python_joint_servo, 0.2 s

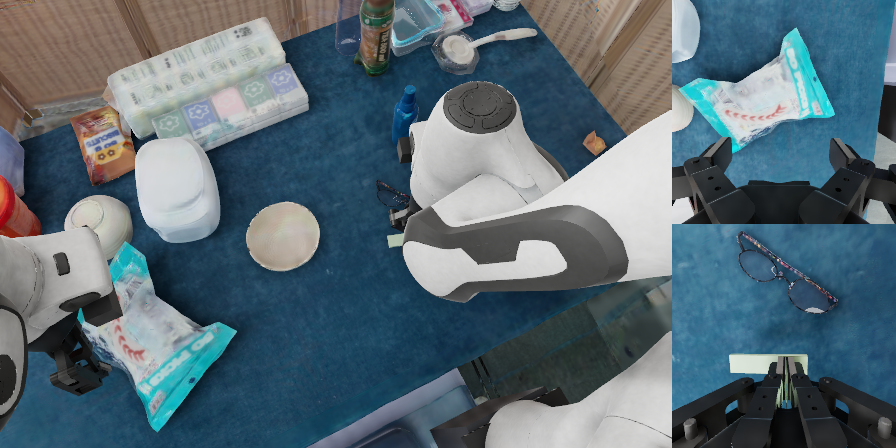R joints 26 -10 -27 -166 -12 156 -19, 347 -245 88, 0 0 -100, -30 -95 0, 2. L joints -24 -30 20 -157 12 127 29, 358 217 225, -1 0 -100, -100 -1 1, 85. Camera 136 4 836, 35 -16 -92, -42 -91 0
right.servo_j([0.447, -0.177, -0.480, -2.891, -0.205, 2.726, -0.324])
right.gripper.move(0.002)
left.servo_j([-0.427, -0.528, 0.342, -2.737, 0.214, 2.219, 0.513])
left.gripper.move(0.085)

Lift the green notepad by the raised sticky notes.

right.servo_j([0.439, -0.182, -0.480, -2.894, -0.216, 2.725, -0.318])
right.gripper.move(0.000)
